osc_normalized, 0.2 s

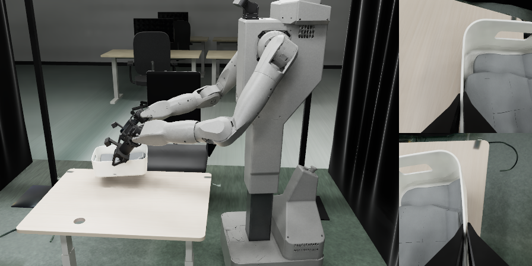R 767 -100 145, 62 12 -77, 0 -99 -16, 5. L 765 102 141, 61 -13 -78, 0 -99 16, 4. Base. Camera 474 1850 930, -7 -94 -34, -100 7 0

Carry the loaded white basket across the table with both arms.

[0.000, 0.000, 0.000, 0.000, 0.000, 0.000, 1.00, 0.000, 0.000, 0.000, 0.000, 0.000, 0.000, 1.00, 0.050, 0.037, 0.006]
